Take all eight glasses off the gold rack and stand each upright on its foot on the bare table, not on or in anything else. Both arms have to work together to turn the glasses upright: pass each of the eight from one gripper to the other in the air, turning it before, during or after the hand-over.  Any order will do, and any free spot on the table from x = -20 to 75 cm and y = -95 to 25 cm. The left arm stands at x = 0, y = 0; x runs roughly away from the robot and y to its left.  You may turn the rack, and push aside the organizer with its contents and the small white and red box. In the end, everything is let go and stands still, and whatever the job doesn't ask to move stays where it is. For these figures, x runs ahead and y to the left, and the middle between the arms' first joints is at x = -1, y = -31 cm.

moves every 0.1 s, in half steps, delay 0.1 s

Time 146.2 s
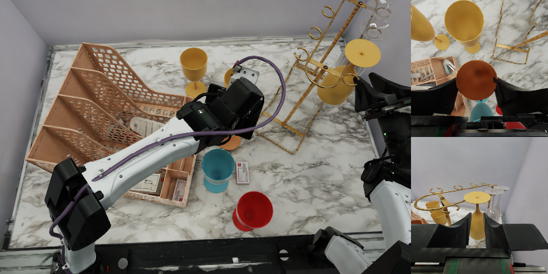C566 R590620339475471593597493524028 L520661334528571565592499461083

L493500497
L494498499
L496496501
L498494502
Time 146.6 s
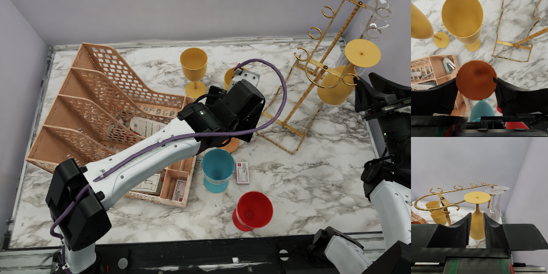C566 R590620339475471593597493524028 L519662333527572564592500461083

L501494504
L503492503
L503492503
L503494503
L503494503
hold
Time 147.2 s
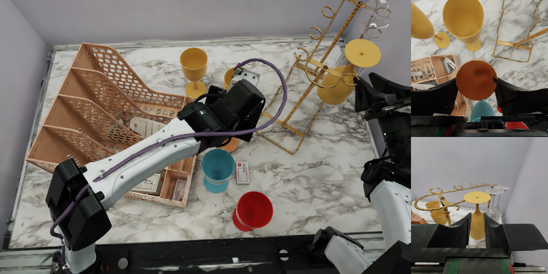C566 R590620339475471593597493524028 L519661333526572564592501461083

hold
hold
hold
hold
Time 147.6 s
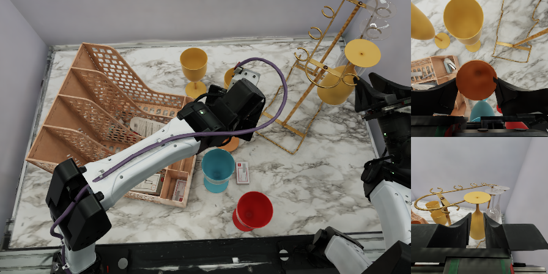C566 R590620339475471593597493524028 L519661333527572564592500461083

R498506517498496500500 L500510500
R495508532498492500500 L500516500
R495508532498492500500 L500516500
R495500534500492500500 L500522500
R494490526503494497500 L498528498
R490484527505492497500 L498532498
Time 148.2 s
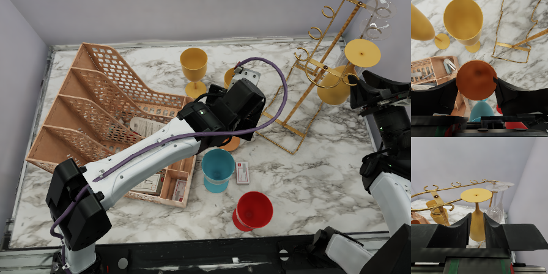C566 R589623343473474593596496527028 L519661333527571565592500461083

R492486520505494497500 L496530499
R494490518503496497500 L498522498
R495488515504496499500 L498518498
R494488520504496499500 L498516498
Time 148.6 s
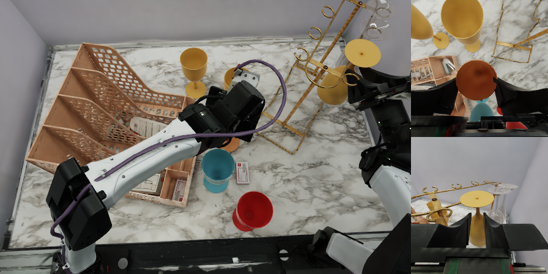C566 R588623346470474592595496530028 L519663333527571564592500461083

R495490522504496499500 L497518497
R497492521502496500500 L497518497
R499490515 L497516497
R502488510 L498508498
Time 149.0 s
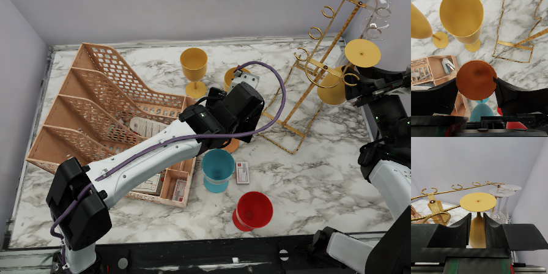C566 R586623349468474591595496532028 L519664333527572564592500461083

R501490506
R501492504
R501492504 L497502497
R503492503 L497502497
